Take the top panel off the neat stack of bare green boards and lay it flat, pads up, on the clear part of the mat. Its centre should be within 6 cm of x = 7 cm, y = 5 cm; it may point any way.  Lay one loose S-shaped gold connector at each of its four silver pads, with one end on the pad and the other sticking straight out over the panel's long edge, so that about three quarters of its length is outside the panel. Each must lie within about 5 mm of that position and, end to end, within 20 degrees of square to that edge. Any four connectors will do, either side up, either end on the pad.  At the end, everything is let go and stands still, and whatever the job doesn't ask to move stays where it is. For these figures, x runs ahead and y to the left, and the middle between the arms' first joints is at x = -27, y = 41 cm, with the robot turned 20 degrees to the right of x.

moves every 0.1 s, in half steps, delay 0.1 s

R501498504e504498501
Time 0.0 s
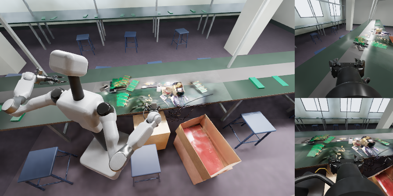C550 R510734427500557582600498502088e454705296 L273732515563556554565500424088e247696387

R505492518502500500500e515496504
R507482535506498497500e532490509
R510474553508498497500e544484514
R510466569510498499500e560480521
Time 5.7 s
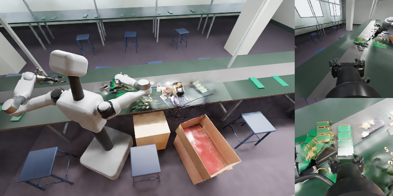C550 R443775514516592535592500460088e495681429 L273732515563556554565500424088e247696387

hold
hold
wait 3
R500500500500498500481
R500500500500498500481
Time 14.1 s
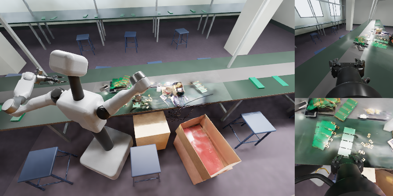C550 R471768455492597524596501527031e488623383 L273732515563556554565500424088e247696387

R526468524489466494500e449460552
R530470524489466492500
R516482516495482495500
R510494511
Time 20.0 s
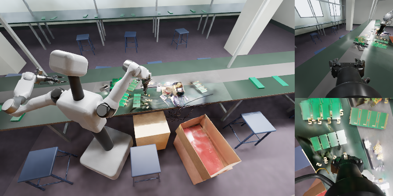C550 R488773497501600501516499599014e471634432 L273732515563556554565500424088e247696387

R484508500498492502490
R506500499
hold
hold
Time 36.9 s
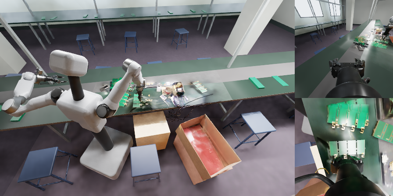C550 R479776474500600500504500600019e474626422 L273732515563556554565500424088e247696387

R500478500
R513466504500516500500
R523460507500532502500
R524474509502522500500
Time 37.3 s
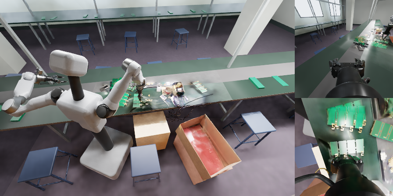C550 R480771473500600499512501599024e474624420 L273732515563556554565500424088e247696387

R511492504502506498500
hold
hold
hold
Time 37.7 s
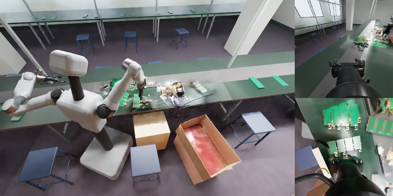C550 R482769474500600500518500598024e474623418 L273732515563556554565500424088e247696387

hold
R500500502500502500500e498500502
R503500506500508502500e499502504
R506502513502516502500e499504506
R511506519504526501500e498506510
R512508525507532503500e496506513
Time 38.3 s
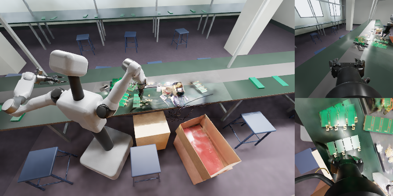C550 R482770476499600502527499596024e474624419 L273732515563556554565500424088e247696387

R518508528507538503500e494508515
R524508529504542501500e495510519
R529508532504546501500e495512519
R533508534507550503500e493512521
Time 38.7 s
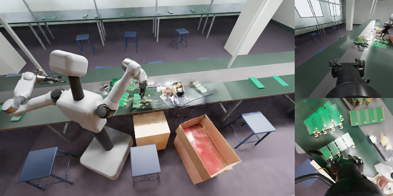C550 R486771482498600506555496584024e473625422 L273732515563556554565500424088e247696387

R537508531506552501500e493512521
R541508528504552501500e493512521
R538506527504552501500e493514521
R542506524504552501500e493512521
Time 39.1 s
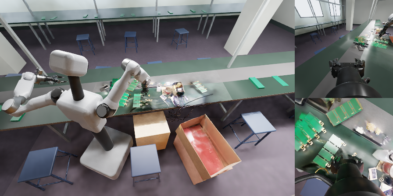C550 R492772488499599511583495555024e471628426 L273732515563556554565500424088e247696387

R535506521503550504500e491514522
R535506519502546502500e493514519
R531504518502542502500e492512517
R524504513501540504500e492512517
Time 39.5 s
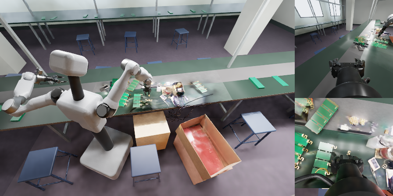C550 R499774492501599514598496521024e470630430 L273732515563556554565500424088e247696387

R522504513501534504500e494512515
R518504512501528504500e496510513
R513502508500524502500e496508511
R509502507500516502500e495506507
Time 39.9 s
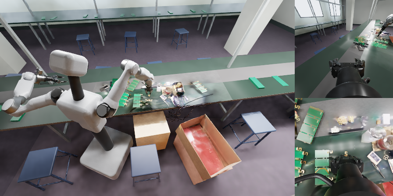C550 R503774494501599514600499497024e469632433 L273732515563556554565500424088e247696387

R505502505500508502500e499504504
R504502501e500502502
hold
hold
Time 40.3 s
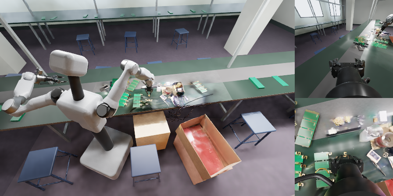C550 R504774495501599514600500491024e468633434 L273732515563556554565500424088e247696387

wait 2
R500504502
R500508500
R500508500500498500500
R500508500
R498510502
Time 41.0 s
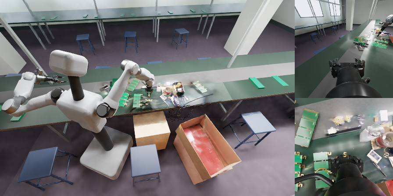C550 R504776495501599513600500491024e468634434 L273732515563556554565500424088e247696387

R498510502
R498504502e511502494
Re511500492
hold
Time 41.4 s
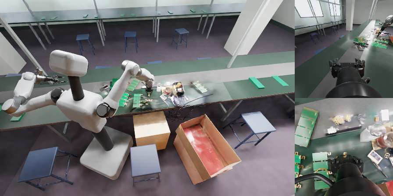C550 R504777495501599513600500492024e469635435 L273732515563556554565500424088e247696387

hold
hold
hold
R500502500500500500484
R500504500500500500484
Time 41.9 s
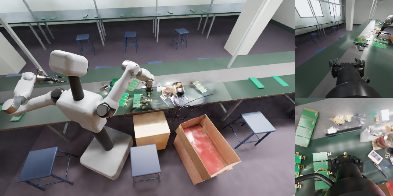C550 R504777495501599514600500492022e470635434 L273732515563556554565500424088e247696387

R500504500500500500489
R502502500500500500495
R502488500500500500495
R500476500500500500495
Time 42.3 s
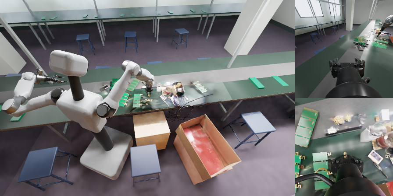C550 R504777495501599513600500492014e470635434 L273732515563556554565500424088e247696387

R496474499502484500490
R491482495500466500490
R489484492500464500490
R491482495500464500490
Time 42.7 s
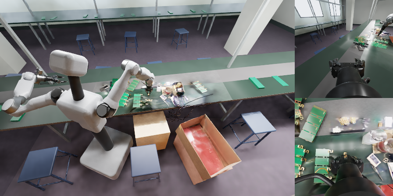C550 R502773495499599514600500508014e470632432 L273732515563556554565500424088e247696387

R489484494500464500490
R492484497500464500490e513492482
R489482496500464500490e517492479
R488482502502464502490
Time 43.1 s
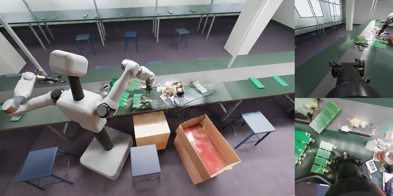C550 R500770493495599512593500536014e470631430 L273732515563556554565500424088e247696387

R486482500502462502490
R490482498500462500490
R491482495500464498490
R492482497500464498490e510494486
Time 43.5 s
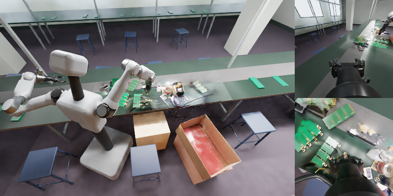C550 R498767493491599511579500561014e471629428 L273732515563556554565500424088e247696387

R489482496500464500490e514496484
R488482502502464502490
R488482500502462500490
R490482499500462500490
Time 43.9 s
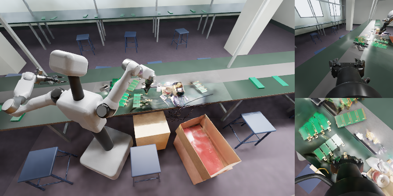C550 R496764491489599508559500580014e472628426 L273732515563556554565500424088e247696387

R492488501500478500490
R499494504e507500493
Re507500493
hold
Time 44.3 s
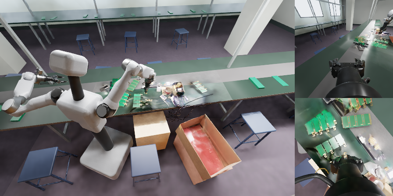C550 R495762491488599507548500588014e472628426 L273732515563556554565500424088e247696387

hold
hold
R496508499500492498490e499502504
R481528495499470496490e492508515
R456550486499446496490e484512529
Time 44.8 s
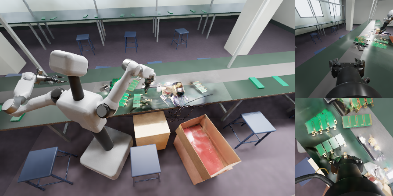C550 R494763491489599507543499590014e472628426 L273732515563556554565500424088e247696387

R436562475498436500490e481516533
R431558468497442505490e482516531
R450538473497462505490e487512520
R476516485496486503490e495506509
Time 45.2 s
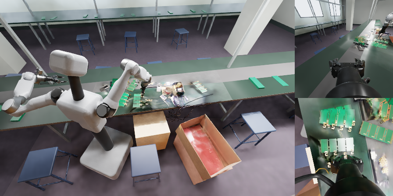C550 R483773487487599501503499600014e469631431 L273732515563556554565500424088e247696387

R493504497
hold
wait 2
R500504502
R500508502
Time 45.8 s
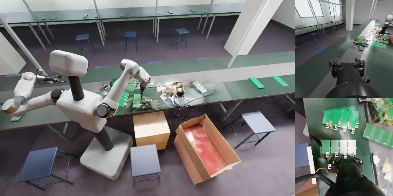C550 R481775486486599500499500600014e469632432 L273732515563556554565500424088e247696387

R500510500e523510491
R500508500e528510486
R498504500
hold
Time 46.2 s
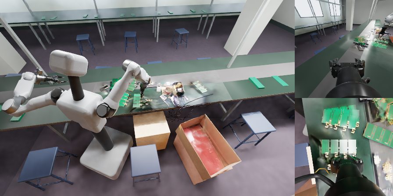C550 R481776486486599500499500600014e472633431 L273732515563556554565500424088e247696387

hold
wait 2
R502498500500500500523
R500496500500500500523
R500486500502500500518
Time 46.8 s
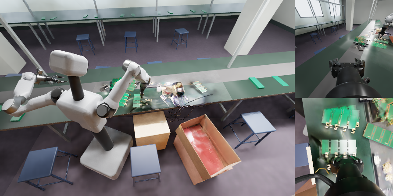C550 R481776486486599499499501600024e472633431 L273732515563556554565500424088e247696387

R500478500502500500505e515490478
R500466500e516486471
R496458503
R509432505
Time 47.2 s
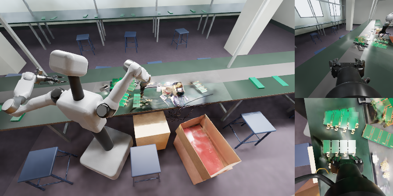C550 R481771486487599500499500600035e474630427 L273732515563556554565500424088e247696387

R520412501
R537410505
R545422503
R529458502
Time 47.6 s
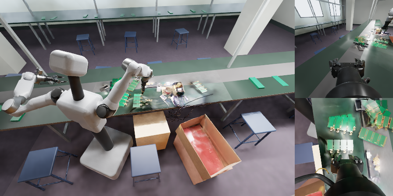C550 R486755486486599499499500600035e473624420 L273732515563556554565500424088e247696387

R509486505
hold
hold
hold
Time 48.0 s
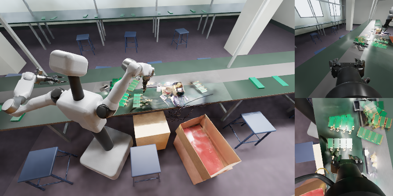C550 R488752486487599500499500600035e474623418 L273732515563556554565500424088e247696387

hold
hold
hold
hold
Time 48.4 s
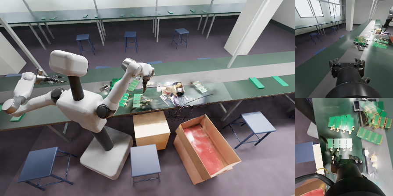C550 R488752486486599500499500600035e474623418 L273732515563556554565500424088e247696387

hold
hold
hold
hold
